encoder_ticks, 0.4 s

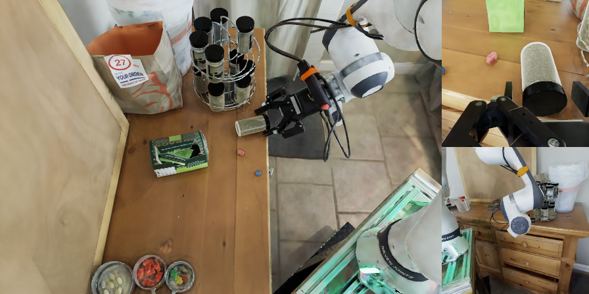R joints -7 21 -20 -143 83 106 19, 451 9 22, 39 83 -40, 91 -42 0, 68. Camera 163 399 794, 35 -30 -89, -65 -76 0
1968,2282,1818,423,2998,3250,2264,68

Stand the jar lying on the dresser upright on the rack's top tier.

1968,2283,1818,423,2998,3248,2264,24
